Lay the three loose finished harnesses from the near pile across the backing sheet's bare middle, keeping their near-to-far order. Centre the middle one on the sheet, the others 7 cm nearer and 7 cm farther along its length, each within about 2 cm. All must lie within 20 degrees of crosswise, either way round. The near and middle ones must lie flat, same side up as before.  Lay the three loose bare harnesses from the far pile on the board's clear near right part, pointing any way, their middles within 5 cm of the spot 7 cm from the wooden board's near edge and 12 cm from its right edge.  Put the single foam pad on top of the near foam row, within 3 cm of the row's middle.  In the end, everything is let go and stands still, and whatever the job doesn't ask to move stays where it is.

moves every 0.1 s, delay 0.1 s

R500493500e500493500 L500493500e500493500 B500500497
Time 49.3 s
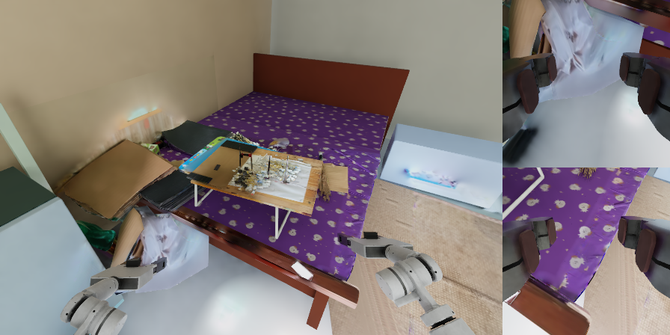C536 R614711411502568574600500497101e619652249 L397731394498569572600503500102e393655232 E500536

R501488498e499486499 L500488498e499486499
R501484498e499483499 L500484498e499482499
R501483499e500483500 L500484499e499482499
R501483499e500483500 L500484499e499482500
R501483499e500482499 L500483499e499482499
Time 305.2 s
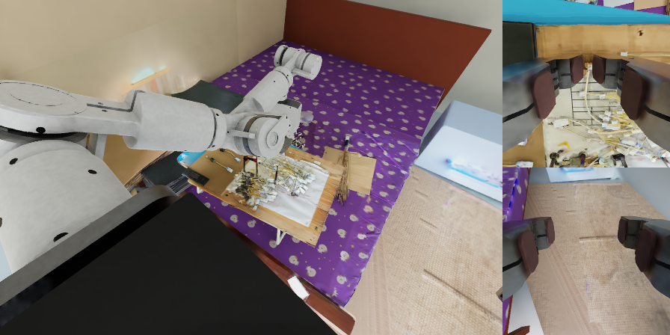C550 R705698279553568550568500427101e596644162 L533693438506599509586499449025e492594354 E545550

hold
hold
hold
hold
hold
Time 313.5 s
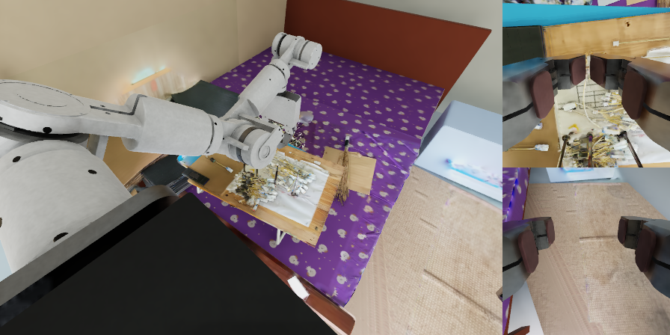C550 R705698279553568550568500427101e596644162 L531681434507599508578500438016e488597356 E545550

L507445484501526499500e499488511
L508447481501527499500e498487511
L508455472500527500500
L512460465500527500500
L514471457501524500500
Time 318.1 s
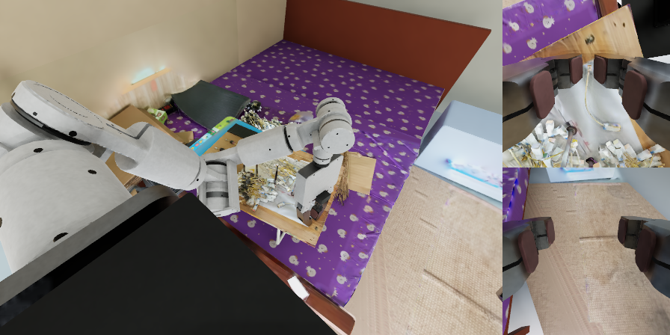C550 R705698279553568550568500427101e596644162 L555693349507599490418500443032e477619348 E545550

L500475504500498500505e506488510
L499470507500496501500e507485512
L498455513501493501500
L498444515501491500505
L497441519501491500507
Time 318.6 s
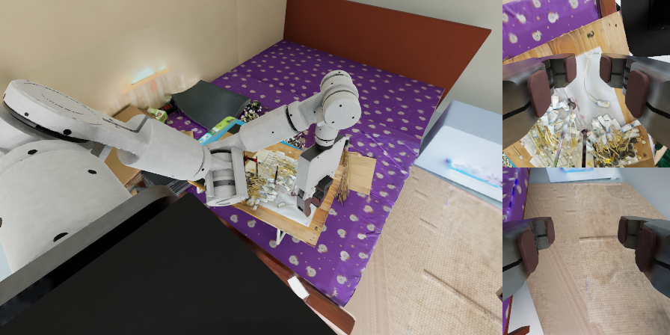C550 R705698279553568550568500427101e596644162 L553675353506599491423499436045e481612352 E545550

L496440523501490501500
L493449536501488501500
L490457546502488500500e500466526
L486474555502488501500e489472530
L484488561501488501500
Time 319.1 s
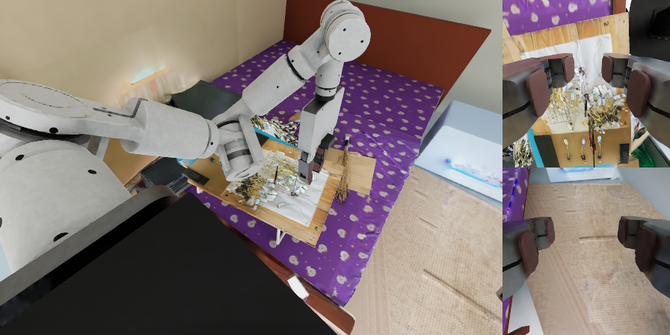C550 R705698279553568550568500427101e596644162 L550650367506600494436499424050e487597359 E545550

L482503561501488501500
L482514559501488502500
L483527554501489502506
L485536548501490501505
L485544541501490501500
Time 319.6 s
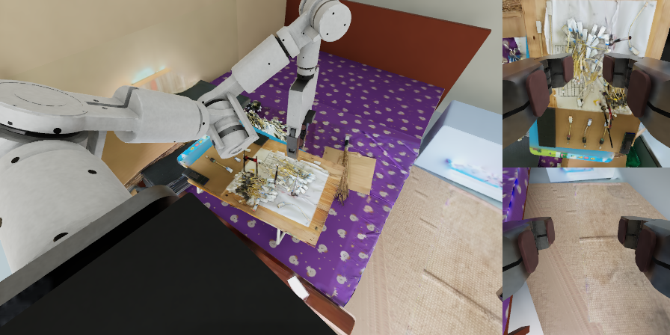C550 R705698279553568550568500427101e596644162 L542653398505600497453500412053e478590371 E545550

L486550536500491502505
L489550529500492502506
L490546524500492501500
L494537513500496501500
L496530506
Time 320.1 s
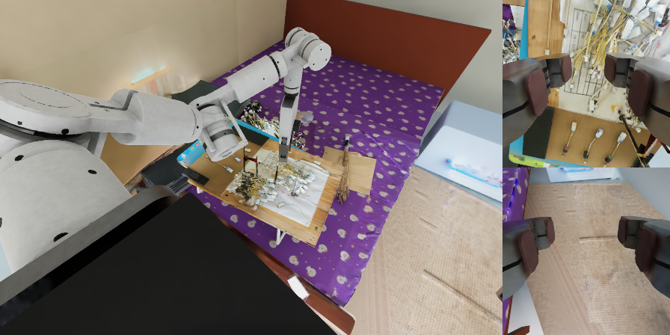C550 R705698279553568550568500427101e596644162 L536680417503600498470500405059e471595373 E545550

L499515501
L498504500
hold
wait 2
L501503499500500500475
L502507498500500500475
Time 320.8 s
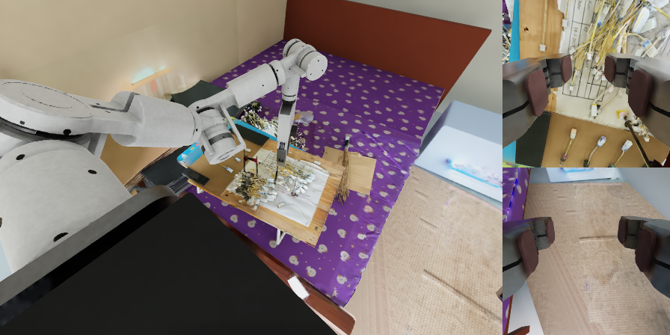C550 R705698279553568550568500427101e596644162 L535686418503600498470499405046e470597372 E545550

L502509498500501500492
L501509498
L501509498500500500509
L500509499
L500506500
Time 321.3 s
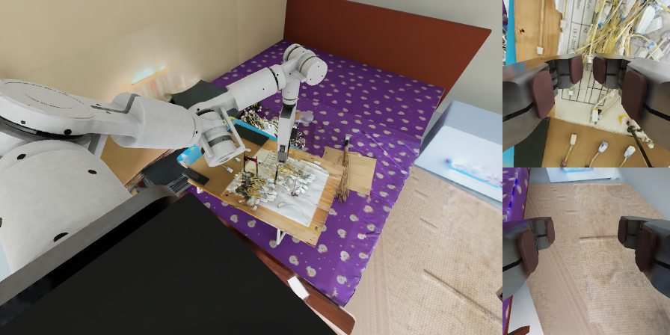C550 R705698279553568550568500427101e596644162 L536690418503600499470500405024e470598372 E545550

hold
hold
hold
hold
hold
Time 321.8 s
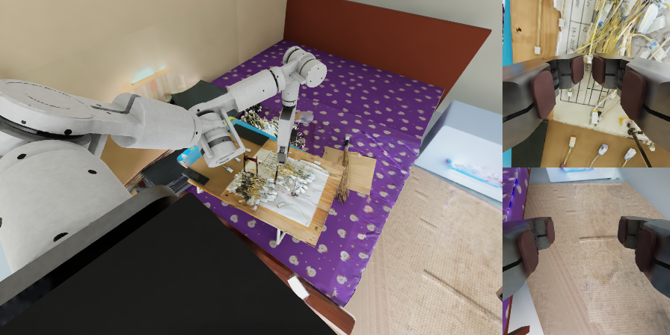C550 R705698279553568550568500427101e596644162 L536691418503600499470500405024e470599371 E545550

hold
hold
hold
hold
hold
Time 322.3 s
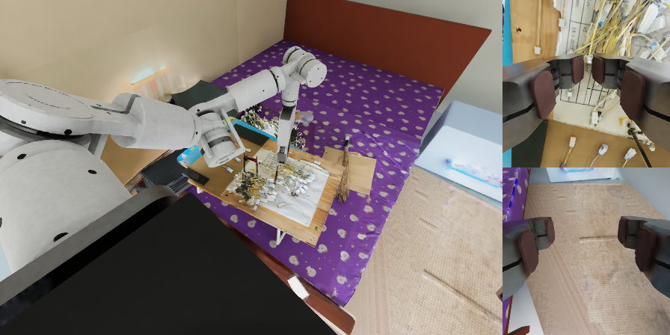C550 R705698279553568550568500427101e596644162 L536691418503600499470500405023e470599371 E545550

hold
hold
hold
hold
hold
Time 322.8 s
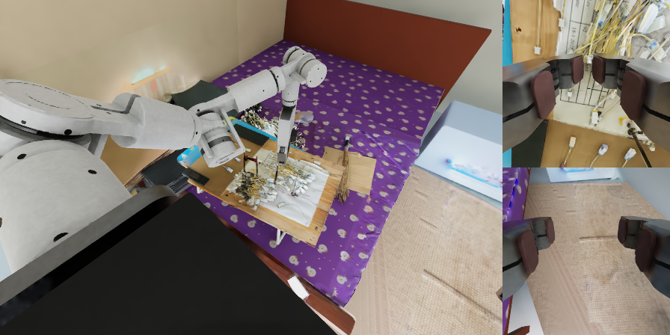C550 R705698279553568550568500427101e596644162 L536691418503600499470500405023e470599371 E545550

hold
hold
hold
hold
hold
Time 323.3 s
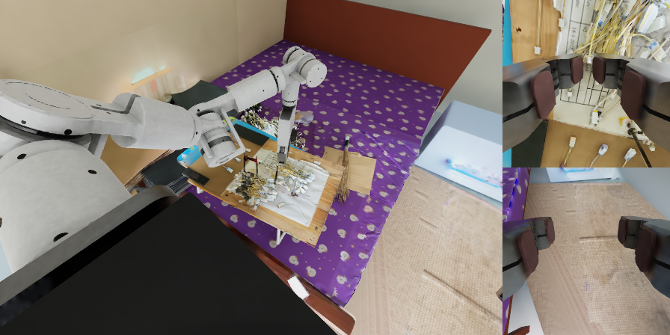C550 R705698279553568550568500427101e596644162 L536691418503600499470500405024e470599371 E545550

hold
hold
hold
hold
hold
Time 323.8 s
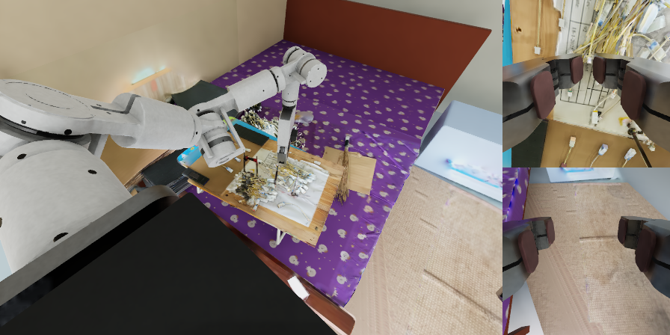C550 R705698279553568550568500427101e596644162 L536691418503600499470500405024e470599371 E545550

hold
hold
hold
hold
hold
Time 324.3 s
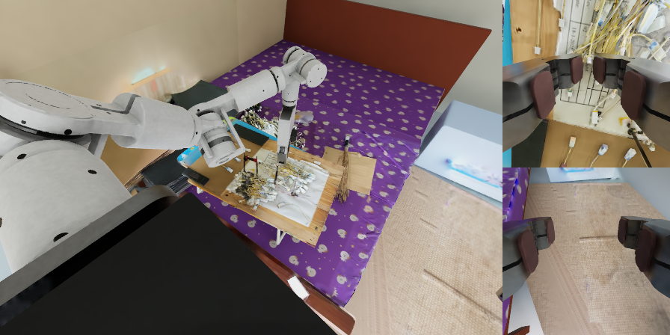C550 R705698279553568550568500427101e596644162 L536691418503600499470500405024e470599371 E545550

hold
hold
hold
hold
hold
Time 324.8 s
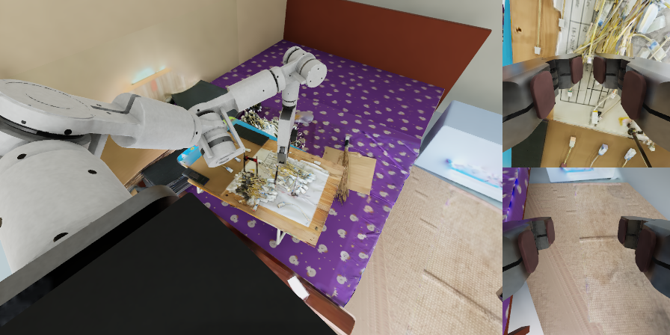C550 R705698279553568550568500427101e596644162 L536691418503600499470500405025e470599371 E545550

hold
hold
hold
hold
hold
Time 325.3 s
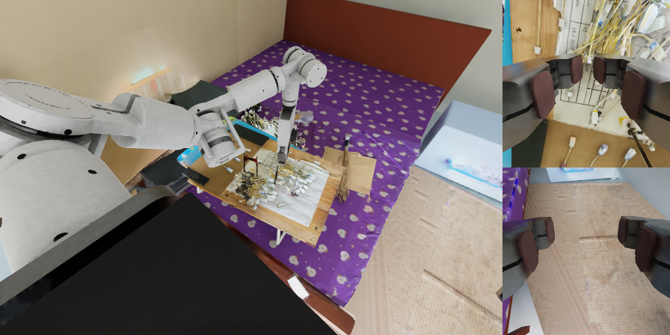C550 R705698279553568550568500427101e596644162 L536691418503600499470500405025e470599371 E545550

hold
hold
hold
hold
hold
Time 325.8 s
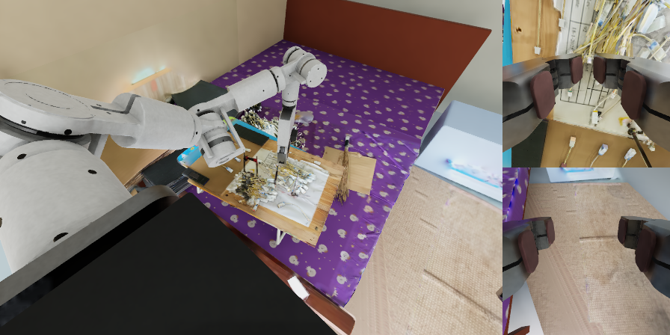C550 R705698279553568550568500427101e596644162 L536691418503600499470500405025e470599371 E545550

hold
hold
hold
hold
hold
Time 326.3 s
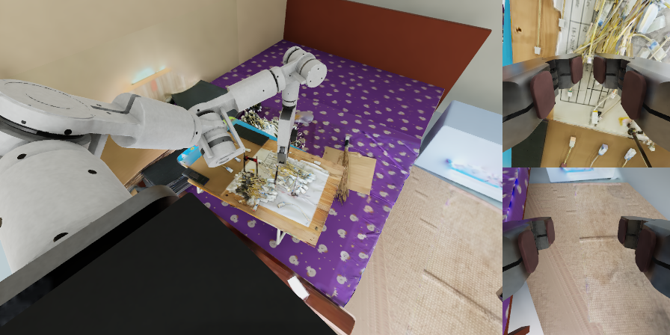C550 R705698279553568550568500427101e596644162 L536691418503600499470500405025e470599371 E545550

hold
hold
hold
hold
hold
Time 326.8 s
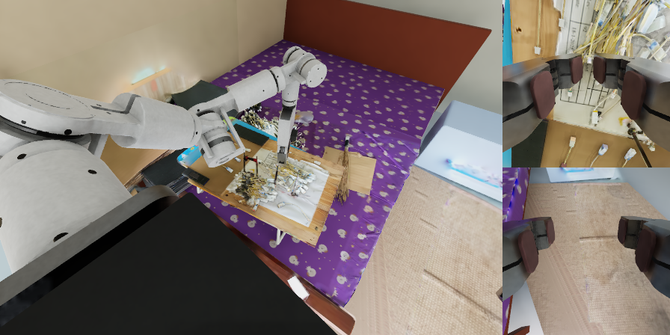C550 R705698279553568550568500427101e596644162 L536691418503600499470500405025e470599371 E545550

hold
hold
L500500499
L501501499
L501501499
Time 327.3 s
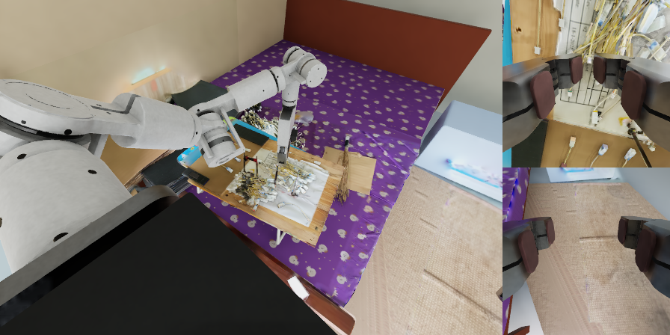C550 R705698279553568550568500427101e596644162 L536691418503600499470500405025e470599371 E545550

L501501499
L501502499
L501502499
hold
L500501500
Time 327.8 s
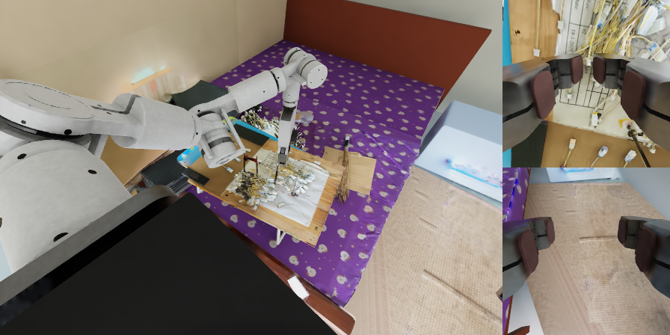C550 R705698279553568550568500427101e596644162 L537692417503600499470500405025e470599371 E545550

L500502500
L500502500
L500502500
L500502500
L500502500
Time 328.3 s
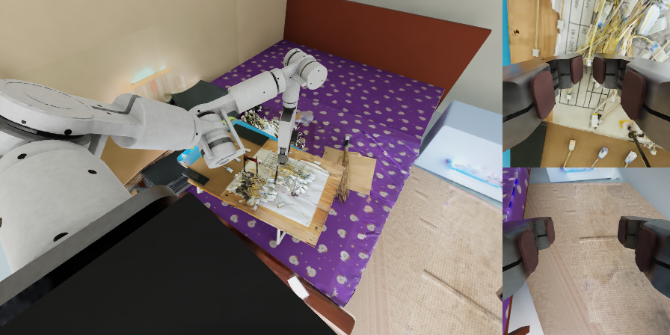C550 R705698279553568550568500427101e596644162 L537692417503600499470500405025e470599371 E545550

L500502499500500500495
L500501500500500500495
hold
L500501500
L500501499500500500494
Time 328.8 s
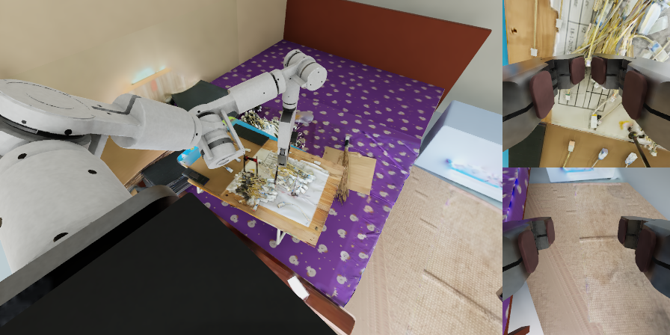C550 R705698279553568550568500427101e596644162 L536693417503600499470500405019e470599371 E545550

L500501500500500500494
hold
hold
hold
hold
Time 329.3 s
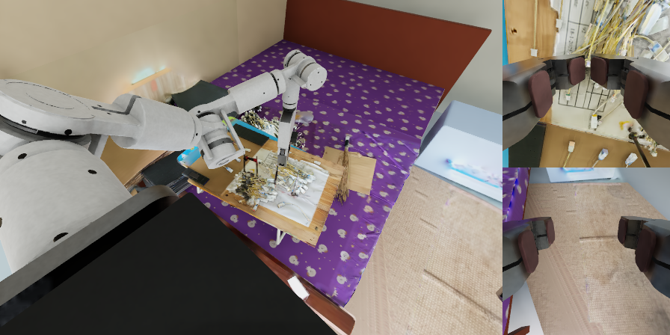C550 R705698279553568550568500427101e596644162 L536693417503600499470500405013e470600371 E545550

hold
hold
hold
hold
hold
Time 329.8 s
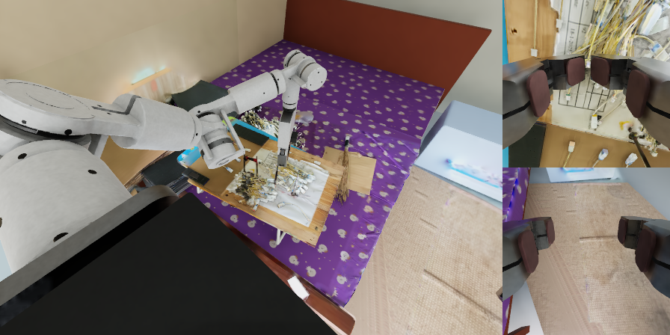C550 R705698279553568550568500427101e596644162 L537693417503600499470500405012e470600371 E545550

hold
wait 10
L500498500
L500496500
L500493500
L500491501
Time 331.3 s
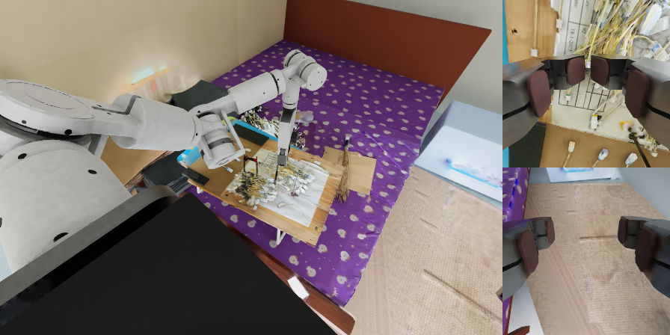C550 R705698279553568550568500427101e596644162 L536693417503600499470500405013e470599371 E545550

L500489501
L499488501
L499487501
L500488501
L500494501
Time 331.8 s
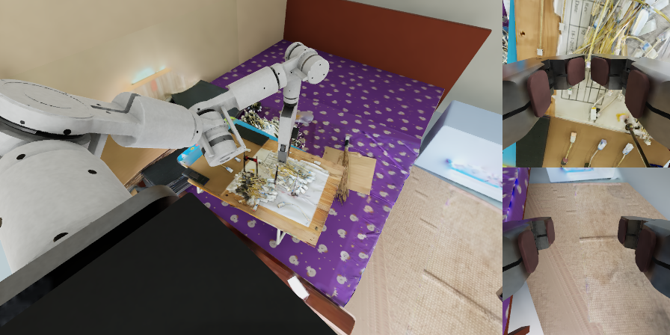C550 R705698279553568550568500427101e596644162 L536687417503600499469500405013e470598372 E545550

L501498500
hold
hold
L498486494
L496472487500499500500
L496459481500498500500
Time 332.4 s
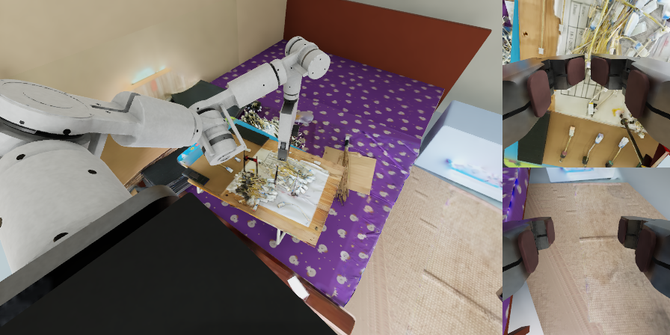C550 R705698279553568550568500427101e596644162 L536682415503600499469500405013e471597372 E545550

L495452477
L495448473501498499500
L495449471
L494457465500498499500
L490462459500497499500
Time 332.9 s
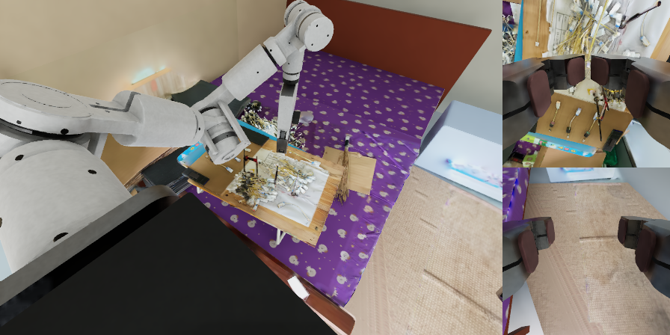C550 R705698279553568550568500427101e596644162 L531656402502600500474500403013e473597370 E545550

L490478451500497499500
L488494447500497500500
L489517448
L490533452500498499500
L490543460
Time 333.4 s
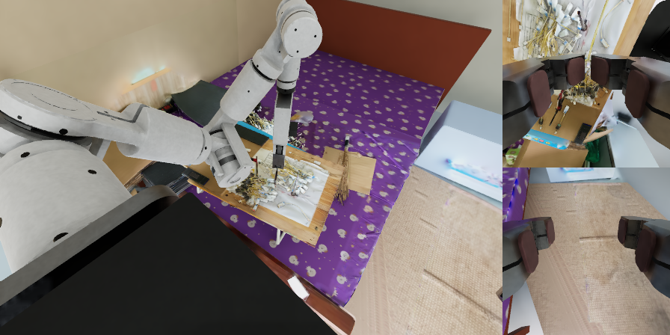C550 R705698279553568550568500427101e596644162 L525652376503600500480501402013e479608356 E545550

L491550465499499500500
L493554467e517540408
L494556465498498500500
L494548473499497500500
L495541477
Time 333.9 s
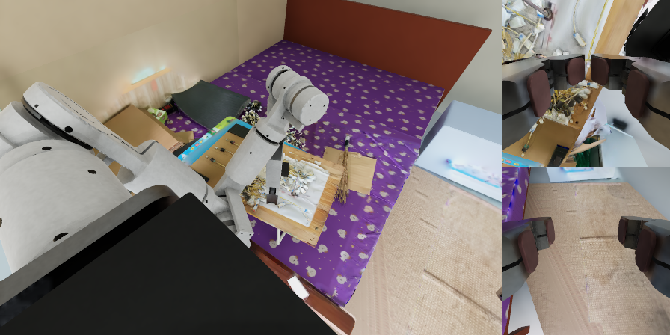C550 R705698279553568550568500427101e596644162 L520678361503600501483501401013e482628321 E545550

L497531487e483514483
L497523492e480513501
L498519498e479512508
L499519498e478512512
L498511501e487507509
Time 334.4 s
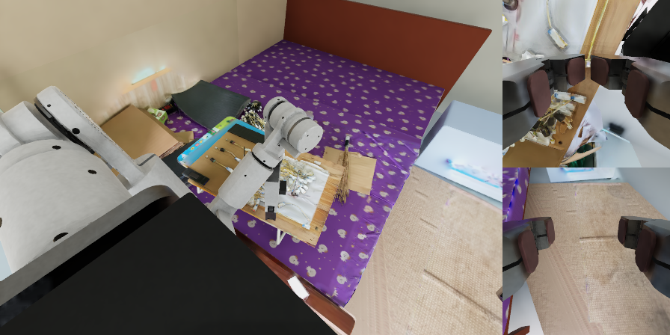C550 R705698279553568550568500427101e596644162 L520692356504600499484500401013e476634310 E545550

L498503501
hold
hold
hold
L500501500500500500508
L500502499500500500508
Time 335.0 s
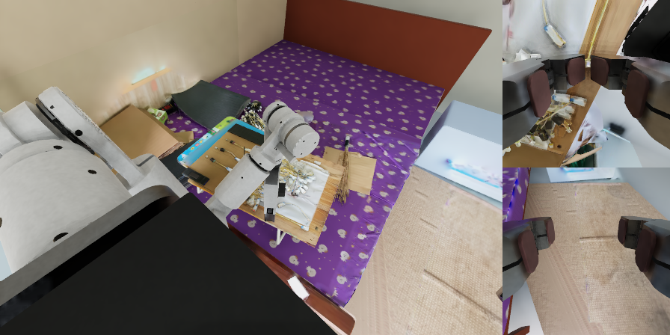C550 R705698279553568550568500427101e596644162 L519694356503600499484500401016e472636312 E545550

L500500499500500500509
L500499500500500500509e498500507
L500491500500500500517e508496501
L500484500500500500514e517491496
L505476503499497500500e516489510
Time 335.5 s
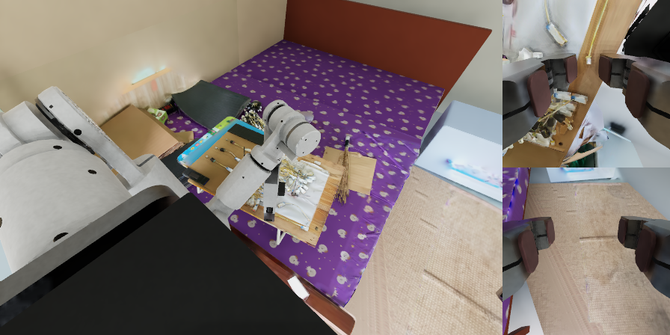C550 R705698279553568550568500427101e596644162 L519692356503600500484500401042e475634312 E545550

L508469507499494500500e515487524
L510455514501491499500
L513442518501488499507
L518437520500487499508
L520437522500487499500e532456535
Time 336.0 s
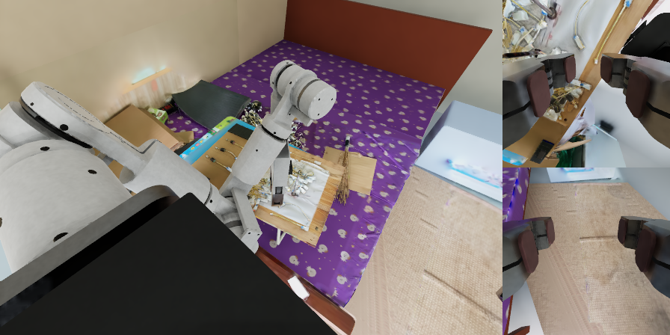C550 R705698279553568550568500427101e596644162 L523670362503600500500500400047e488622321 E545550

L525445530501485499500e525456538
L528452540502484499500
L535469546501483499500
L539484551500482499500
L535507549500481499500e496477533
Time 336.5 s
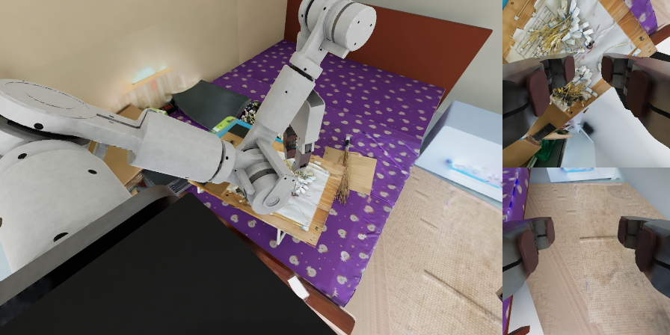C550 R705698279554568550568500427101e596644162 L539647380504600502530500405049e501600336 E545550

L533525545500479499500e489489530
L516548529500481500507
L506560512500483500507
L499564501499485500500
L498559498500487500505e478534496
